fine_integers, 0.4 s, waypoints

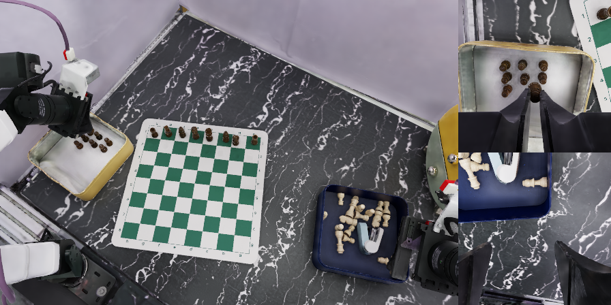R 355 -253 157, 31 10 -95, 31 -95 0, 69. L 265 464 113, 55 5 -83, 7 -100 -1, 11. Camera 143 -8 768, 33 22 -92, 54 -84 -1
35539,-25312,15672,-30108,-4721,-5034,6932,26521,46425,11308,-29782,-1038,-9022,1066

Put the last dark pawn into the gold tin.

35519,-25294,15665,-30112,-4725,-5017,6992,23510,48468,5197,-29892,-840,-9482,0
